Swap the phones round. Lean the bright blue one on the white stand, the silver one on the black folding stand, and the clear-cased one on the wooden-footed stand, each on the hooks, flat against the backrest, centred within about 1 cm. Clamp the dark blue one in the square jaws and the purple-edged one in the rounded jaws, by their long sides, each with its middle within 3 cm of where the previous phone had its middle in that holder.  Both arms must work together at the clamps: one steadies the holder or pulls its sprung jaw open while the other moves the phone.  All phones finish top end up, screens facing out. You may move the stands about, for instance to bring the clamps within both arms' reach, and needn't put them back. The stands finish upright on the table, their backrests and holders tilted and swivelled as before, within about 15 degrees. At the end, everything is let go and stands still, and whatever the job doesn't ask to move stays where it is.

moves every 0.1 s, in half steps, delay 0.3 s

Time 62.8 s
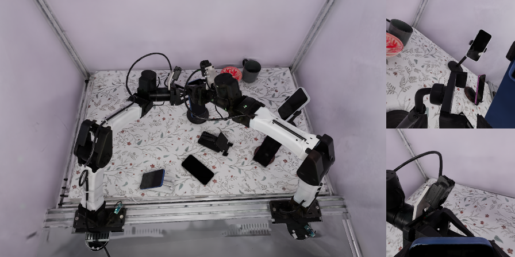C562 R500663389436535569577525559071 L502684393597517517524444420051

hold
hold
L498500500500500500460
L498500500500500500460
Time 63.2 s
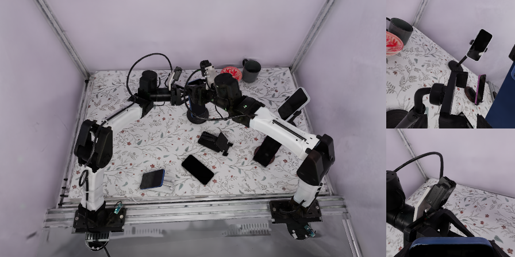C562 R500663389436535569577525559071 L502685393597518517524444421051

L498500500500500500463
L500498500500502500477
L500498500500502500477
L500500498500502500477
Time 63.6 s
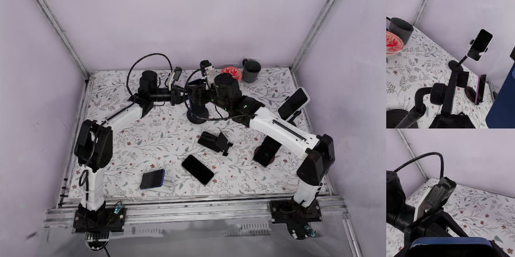C562 R500663389436535569577525559071 L502685393597518517525444421024

R500504506
R499508510
R500514524500500502490
R499522536
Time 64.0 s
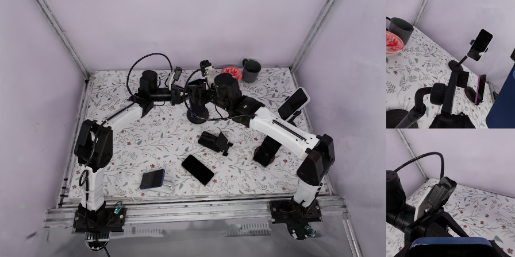C562 R500663389436535569577525559071 L502685393597518517525444421024

R496520532
R495526540
R491528537
R490524533
R490520531
R490518529
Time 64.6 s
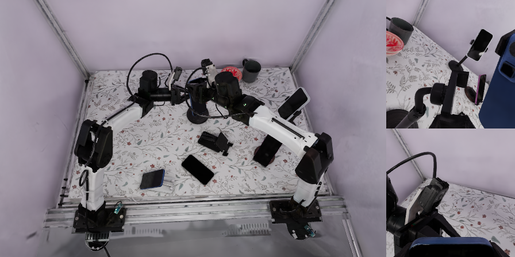C562 R501665392437535569578526557071 L502685393597518517525444421024

R490516529504498504490
R490516529
R492518528
R492518526
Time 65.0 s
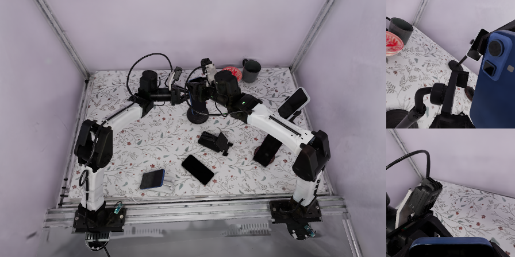C562 R501667395437535569578526557071 L502685393597518517524444421024

R493514520
R491510515
R491508513
R491510513
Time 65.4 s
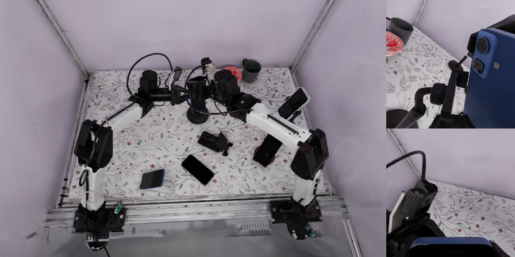C562 R501668397437535570578527557071 L502685393597518517524444421024

R491510513
R493510512
R497508510
R500500504
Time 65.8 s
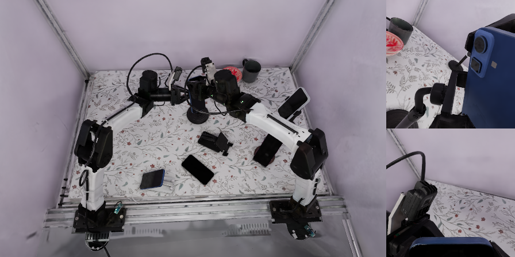C562 R501668398437534570578527557071 L502685393597518517524444421024

R500494500
R500494498
hold
hold
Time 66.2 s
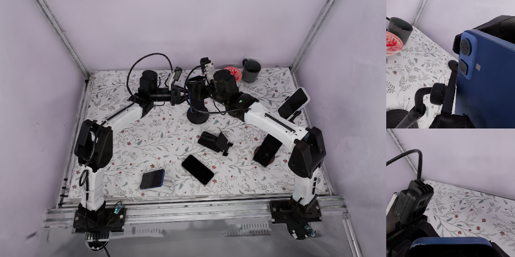C562 R500670399436534569577527558071 L502685393597518517524444421024

hold
R504500502500502498490
R508500505500504498490
R515502511500510494490 L496500504
R523508516501514490490 L492502505500498500490
R534512522501520486490 L483504509498496500490
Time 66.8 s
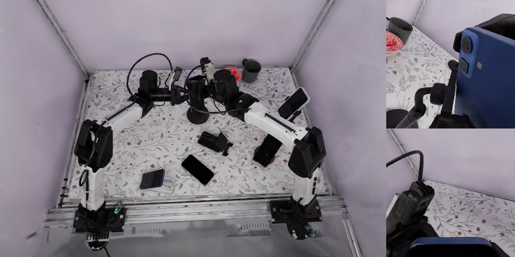C562 R500669399436533569577527558071 L502685393597518517524444421024

R544522527499526482490 L477506512498494502490
R552530530497528480490 L469508516496492502490
R560534532498532476490 L463510517496490502490
R564536535498534474490 L451512519496490504490
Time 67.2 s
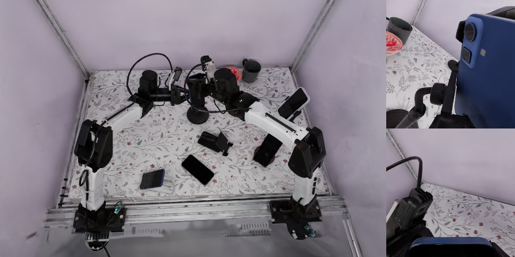C562 R501667401438532572579525557071 L502685393597518516524444421024

R571540539498538470490 L440516520496488504490
R577540544498540468490 L430518521494486504490
R585542546498542468490 L424518523494484506490
R593542551498544466490 L420520524491482507490
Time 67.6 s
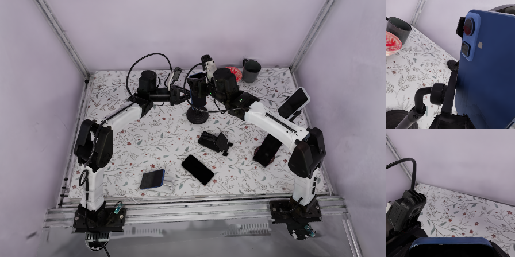C562 R502667401441533574581523554071 L502685393597517515522444420024

R597542551500544468490 L426520527491484507490
R600542553498546466490 L426520527491482507490
R602544553500546466490 L428520527491482507490
R606544554499548464490 L424520529489480507490
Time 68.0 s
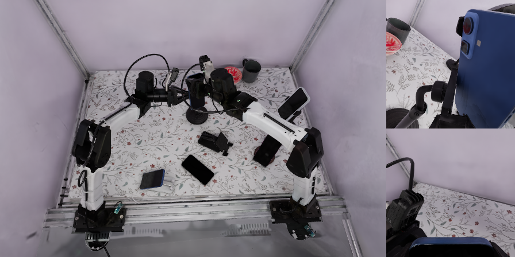C562 R500667401443534575582522553071 L499685392598516515521444420024

R608544554501548464490 L424522529489482507490
R610544556499548464490 L426520529489480507490
R612544556499548464490 L426522529489480509490
R610544556499548464490 L430522529489480509490
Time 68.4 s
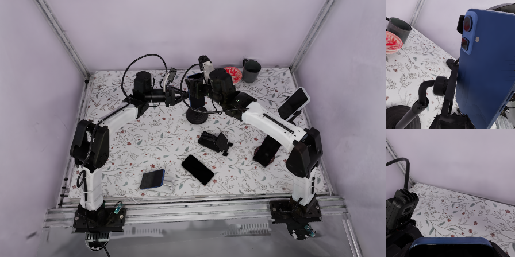C562 R500667401444534575583521552071 L497685392598516515521444420024

R610544554499546464490 L434520529489480509490
R610544554499546464490 L436520530489480507490
R611544552501546464490 L438520530489480507490
R611544552501546464490 L438520530489480507490
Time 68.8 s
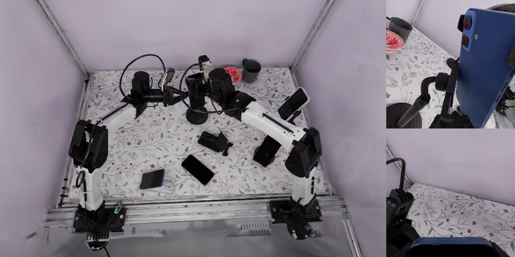C562 R501667401445535576584520551071 L495685392598516514521444420024

R609544552500544466490 L438520530491480507490
R609544552498544466490 L438520530489480507490
R609544552498544466490 L438520530489480507490
R611544552498544466490 L438520530489480507490
